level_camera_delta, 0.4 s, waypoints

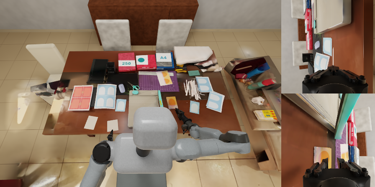R 346 1296 551, -33 44 83, -6 -89 45, 26. L -254 1298 348, 4 40 91, -1 92 -40, 2. Camera 1398, 0 87 49, 100 0 0

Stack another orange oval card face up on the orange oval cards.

R489451487484489517519 L555470535515542522498
